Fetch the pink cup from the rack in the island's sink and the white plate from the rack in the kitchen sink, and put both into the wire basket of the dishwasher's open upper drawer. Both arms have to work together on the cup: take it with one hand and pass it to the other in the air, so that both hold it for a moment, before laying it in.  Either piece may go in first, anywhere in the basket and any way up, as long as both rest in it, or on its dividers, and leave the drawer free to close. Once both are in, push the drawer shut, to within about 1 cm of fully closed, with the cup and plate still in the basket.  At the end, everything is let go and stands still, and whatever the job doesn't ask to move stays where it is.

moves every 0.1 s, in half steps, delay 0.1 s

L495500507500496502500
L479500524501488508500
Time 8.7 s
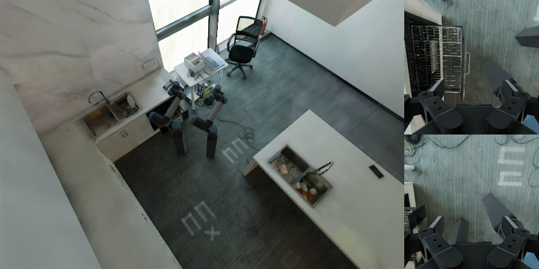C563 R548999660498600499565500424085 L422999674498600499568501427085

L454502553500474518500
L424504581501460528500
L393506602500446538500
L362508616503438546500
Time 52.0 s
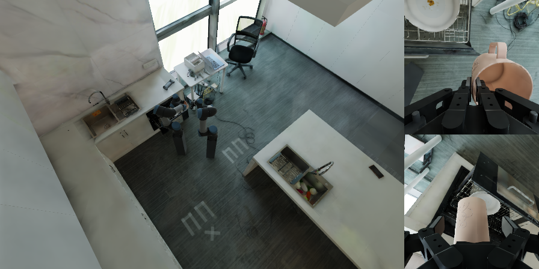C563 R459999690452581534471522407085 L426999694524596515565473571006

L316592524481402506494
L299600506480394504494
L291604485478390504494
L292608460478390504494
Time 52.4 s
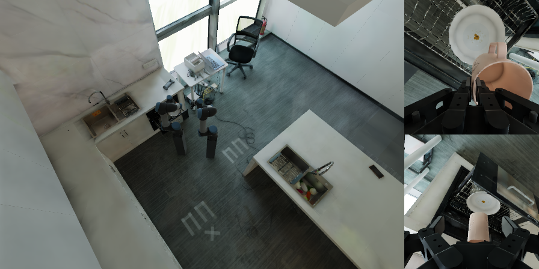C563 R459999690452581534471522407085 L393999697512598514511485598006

L302606439480396504494
L321600423482402504494
L348590416484412504494
L378576419488426503494
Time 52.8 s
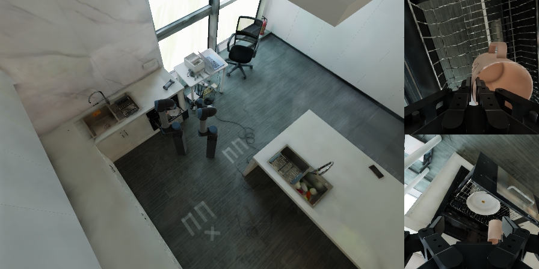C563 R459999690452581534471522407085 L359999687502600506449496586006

L410560431490446503494
L445538454494466501494
L476520479496486500494
L493508493
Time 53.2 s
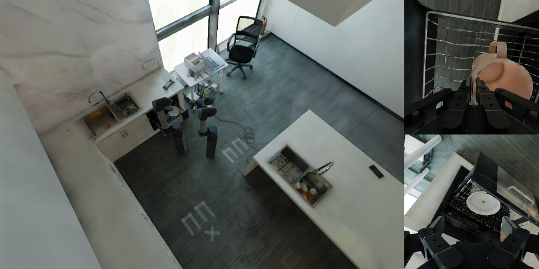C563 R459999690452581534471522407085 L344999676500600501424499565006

L498504496
L500502496
L500504496
hold
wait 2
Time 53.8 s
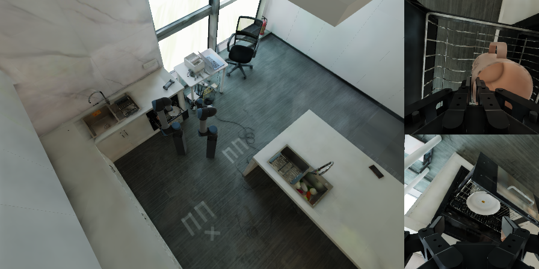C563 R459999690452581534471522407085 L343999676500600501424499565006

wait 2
R498504504504494498500
R495510509508490497500
R492516515513484494500
R488522519517480492500
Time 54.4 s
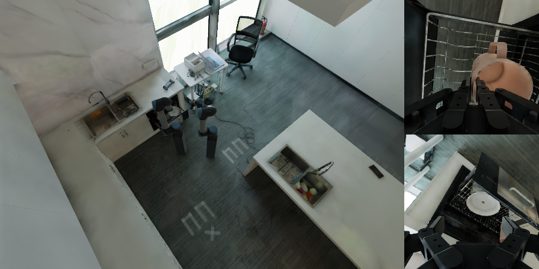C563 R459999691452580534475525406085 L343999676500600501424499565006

R485528524521474488500
R483534526525470485500
R479540528529466485500
R477544529532464482500
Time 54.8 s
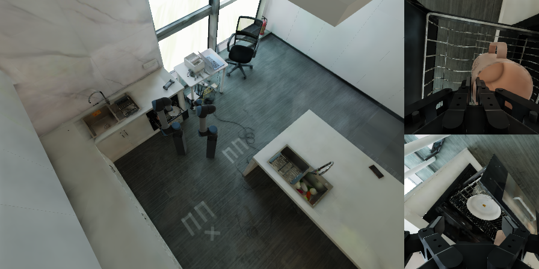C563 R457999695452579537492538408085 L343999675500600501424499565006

R475550529536460480500
R473552527538458478500
R472558523540456476500
R470560521542454475500
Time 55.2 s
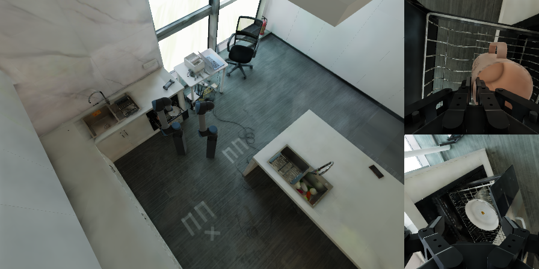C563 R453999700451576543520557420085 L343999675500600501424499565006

R470566517543452473500
R469568513545452473500
R470570505545454471500
R472570501547454469500
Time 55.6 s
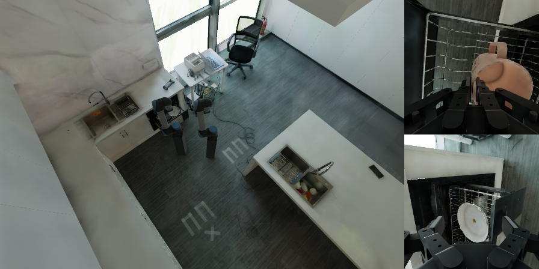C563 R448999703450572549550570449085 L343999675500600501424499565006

R473570495547454469500
R475572491547454467500
R476570483545456467500
R478570478547458467500
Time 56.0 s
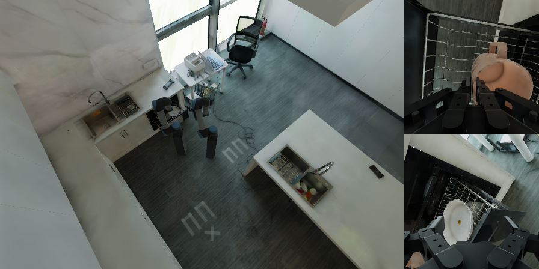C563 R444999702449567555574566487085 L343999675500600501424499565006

R481566472545460469500
R484564468545462469500
R488560465543464469500
R490558463541466469500
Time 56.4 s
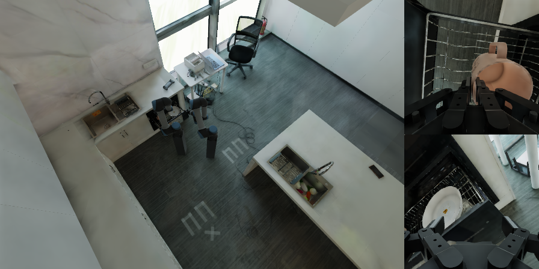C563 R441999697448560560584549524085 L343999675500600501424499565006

R492552461537468472500
R493548458535472472500
R496542460533474474500
R498538462530478477500
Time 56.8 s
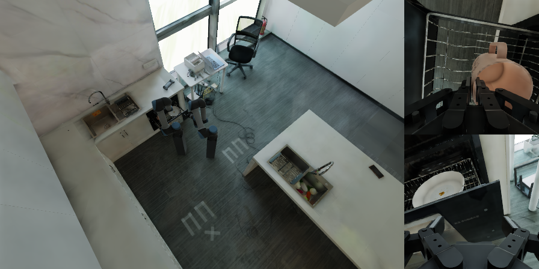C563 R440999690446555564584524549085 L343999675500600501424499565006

R498532466526480481500
R499528468522484483500
R499522474519488488500
R500516480513492491500
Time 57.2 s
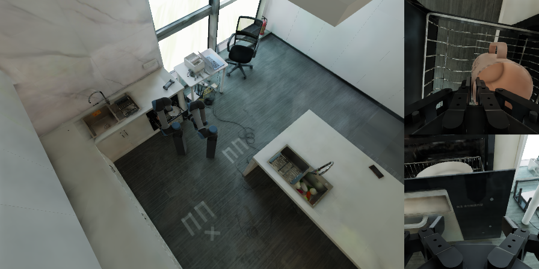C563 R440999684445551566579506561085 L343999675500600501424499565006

R499510488507494493500
R499506492
R498504496
R498504496
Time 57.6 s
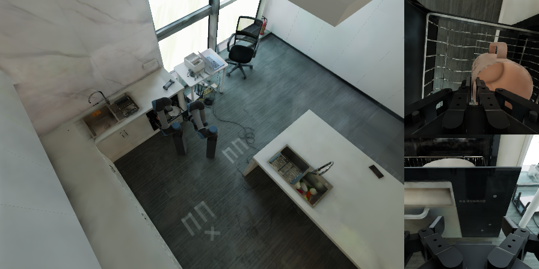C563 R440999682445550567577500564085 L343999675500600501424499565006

R498504498
hold
hold
hold
R496500502500500500460 L500510502
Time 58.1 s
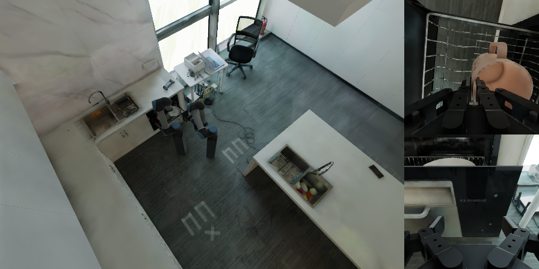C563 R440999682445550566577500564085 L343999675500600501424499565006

R495500507500500500460 L501522506
R493500509500500500460 L501532508
R491498511500500502460 L501532510
R493498507500500502460 L501520508
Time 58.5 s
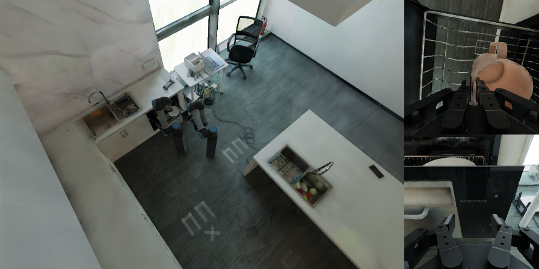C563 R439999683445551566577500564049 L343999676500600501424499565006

R493496509500500500460 L501520510
R493498509500500500470 L499522512
R491496511502500500485 L499532512
R491496511 L501530512
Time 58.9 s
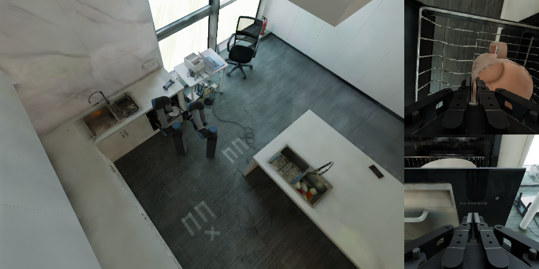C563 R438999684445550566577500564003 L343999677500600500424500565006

R495498507 L501520510
R495498507 L501518510
R495498507 L499518510
R493498509 L501522508
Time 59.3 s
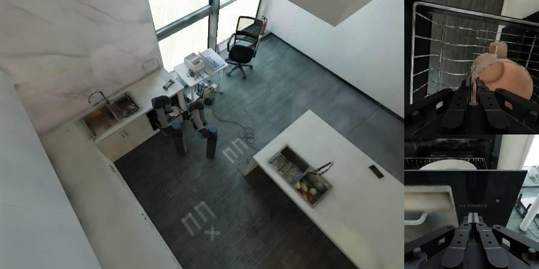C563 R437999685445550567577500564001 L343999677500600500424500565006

R493496509 L501520508
R493496509 L501518508
R495496509 L501516508
R495496507 L501512508
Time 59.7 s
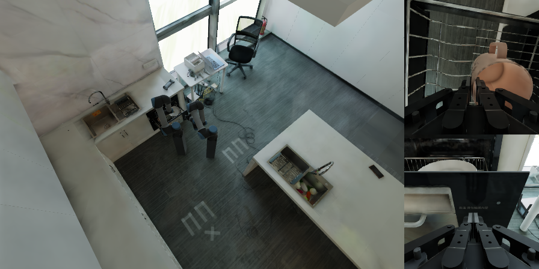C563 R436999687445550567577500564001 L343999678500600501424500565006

R497496506 L501512508
R497496506 L499510508
R497496506 L499510506
R497496506 L501508506
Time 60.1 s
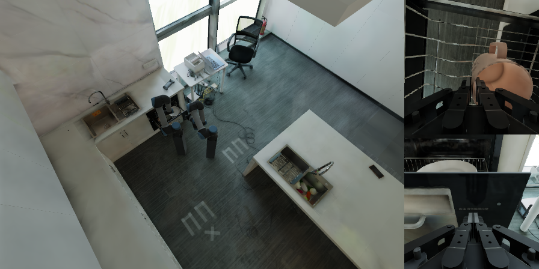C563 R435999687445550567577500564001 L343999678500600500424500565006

R497494506 L501510506
R497494506 L501508506
R496494504 L499508506
R496496504 L498506504
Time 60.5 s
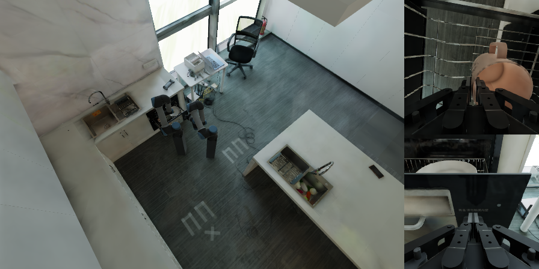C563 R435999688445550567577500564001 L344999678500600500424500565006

R496496504 L498506504
R497496506 L500504504
R496496504 L500504504502500502494
R498496504 L499504506
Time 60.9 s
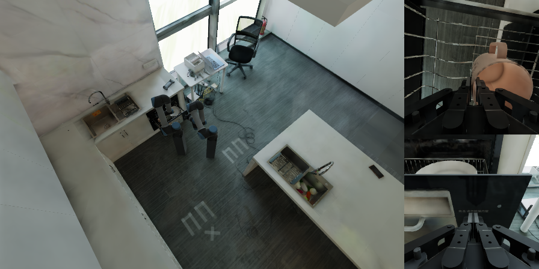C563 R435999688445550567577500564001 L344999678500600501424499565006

R498496502 L498504504
R498498504 L500504504
R498498504 L500504504
L500506504
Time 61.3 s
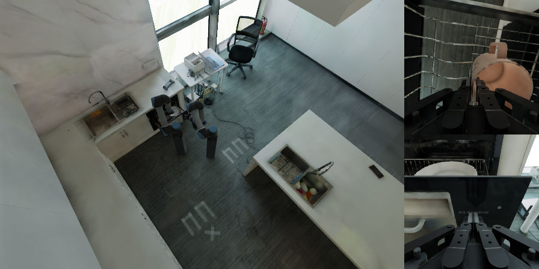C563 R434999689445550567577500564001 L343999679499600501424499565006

R498500502 L500506504
L500506504
L500504504
L500502504
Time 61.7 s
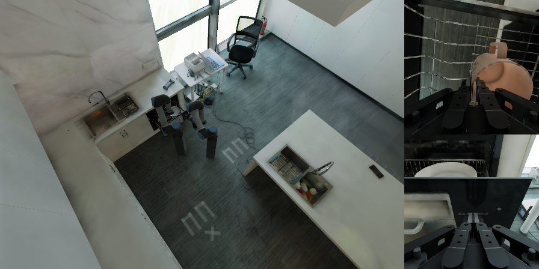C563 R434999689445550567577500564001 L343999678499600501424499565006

L501498506
L500498504
L500498504
L498498504
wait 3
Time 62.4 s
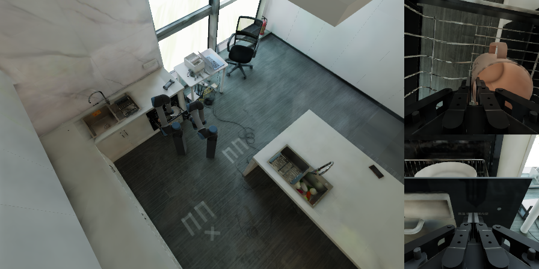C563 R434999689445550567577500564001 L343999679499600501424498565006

L500500500500500500524
L500498500500500500524
L500498500500500500524
L500498500500500500512
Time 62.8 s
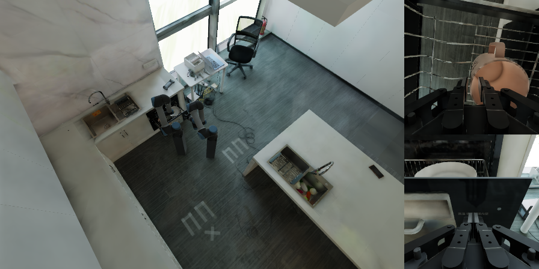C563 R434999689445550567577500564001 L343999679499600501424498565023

L500490500
L500480500
L500470500
L502468500
